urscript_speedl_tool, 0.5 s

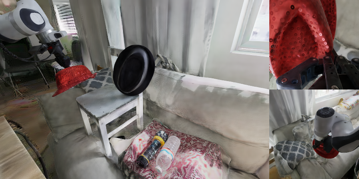R -390 226 716, 22 97 11, -80 11 59, 6. Camera 658, -3 46 89, 100 6 0

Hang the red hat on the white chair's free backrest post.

speedl(in_tool([-0.142, 0.064, -0.057, 0.51, -0.10, -0.36]), a=5)
rq_move(235)
